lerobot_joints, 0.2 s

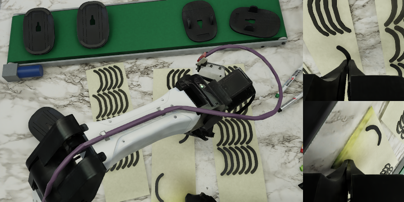R joints 82 84 25 9 9 -67, 107 -1 15, 26 62 -74, 49 58 65, 0. L joints -54 120 94 -56 -19 -41, 271 -2 47, 35 9 -93, -19 -97 -16, 4. Camera 4 0 852, 38 10 -92, 4 -99 -9
{"right_j1.pos": 81.5, "right_j2.pos": 83.8, "right_j3.pos": 25.3, "right_j4.pos": 9.3, "right_j5.pos": 9.4, "right_j6.pos": -66.8, "right_grip.pos": 0, "left_j1.pos": -54.0, "left_j2.pos": 119.6, "left_j3.pos": 93.8, "left_j4.pos": -55.5, "left_j5.pos": -19.2, "left_j6.pos": -41.0, "left_grip.pos": 5}

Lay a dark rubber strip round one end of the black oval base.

{"right_j1.pos": 81.5, "right_j2.pos": 84.4, "right_j3.pos": 25.5, "right_j4.pos": 7.3, "right_j5.pos": 8.6, "right_j6.pos": -66.1, "right_grip.pos": 0, "left_j1.pos": -52.6, "left_j2.pos": 115.4, "left_j3.pos": 95.1, "left_j4.pos": -61.3, "left_j5.pos": -18.7, "left_j6.pos": -35.3, "left_grip.pos": 0}
